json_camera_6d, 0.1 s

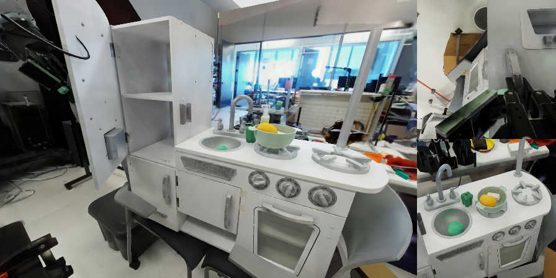R -338 -106 417, 50 80 34, -11 -33 94, 13. Camera 209, 2 -95 -32
{"arm": {"position": [-0.338, -0.106, 0.417], "rotation": [-0.861, 0.503, 0.080, -0.106, -0.331, 0.938], "gripper": 0.013}}

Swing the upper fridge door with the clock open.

{"arm": {"position": [-0.408, -0.112, 0.431], "rotation": [-0.862, 0.399, 0.313, 0.194, -0.310, 0.931], "gripper": 0.000}}
